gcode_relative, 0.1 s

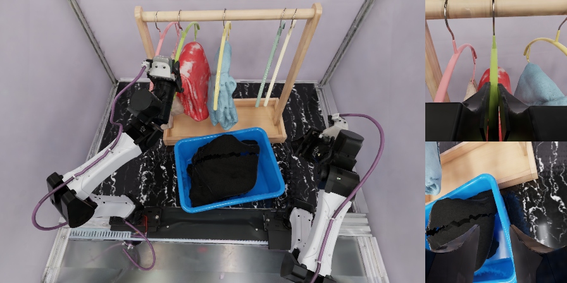R 199 -288 285, 85 17 -49, -6 -90 -42, 40. L 359 119 483, 93 -15 33, -15 -99 -2, 11. Camera -194 -18 972, 50 3 -87, 3 -100 -1

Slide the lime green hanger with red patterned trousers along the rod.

T1 G91 G1 X0.0 Y0.0 Z0.0 A0.0 B0.0 C0.0 S39.5
T2 G91 G1 X0.0 Y0.0 Z0.0 A0.0 B0.0 C0.0 S0.0
